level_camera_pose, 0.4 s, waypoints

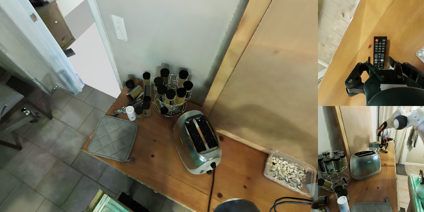R 645 818 -103, 2 100 -5, -18 5 98, 67. Camera 853, 0 88 48, 100 0 0
R661705224502600495482505598067

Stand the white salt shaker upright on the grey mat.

R661704224500600495482505598068
